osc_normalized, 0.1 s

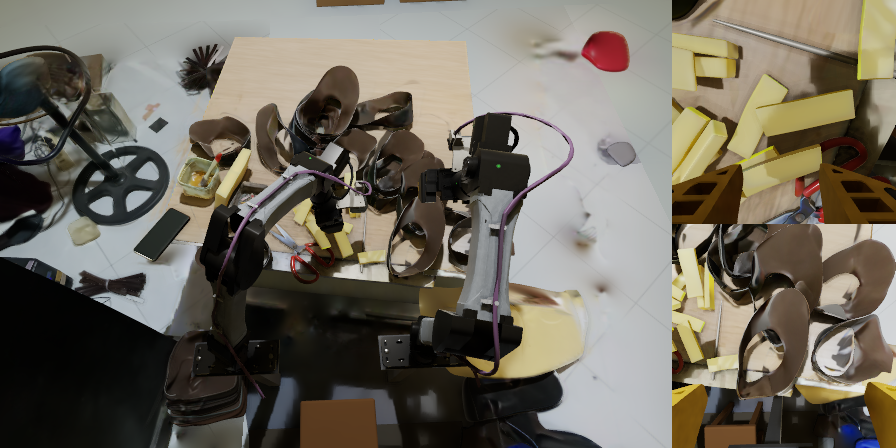R 276 -275 297, 46 1 -89, -2 -100 -2, 93. L 327 -24 94, 2 -21 -98, -99 -14 1, 42. Camera -145 -29 963, 47 0 -88, -4 -100 -2

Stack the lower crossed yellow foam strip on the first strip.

[0.000, 0.000, 0.000, 0.000, 0.000, 0.000, -1.00, -0.047, -0.053, -0.001, -0.004, -0.003, -0.004, -0.01]
